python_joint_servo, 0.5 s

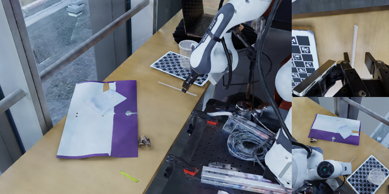R joints -55 32 21 -142 4 189 -38, 458 -265 29, 33 -3 -94, 7 100 0, 33. Camera 118 752 826, 37 -69 -63, -88 -48 0
arm.servo_j([-0.951, 0.553, 0.359, -2.473, 0.071, 3.294, -0.669])
arm.gripper.move(0.033)

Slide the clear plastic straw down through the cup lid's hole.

arm.servo_j([-0.938, 0.635, 0.341, -2.429, 0.062, 3.337, -0.684])
arm.gripper.move(0.034)
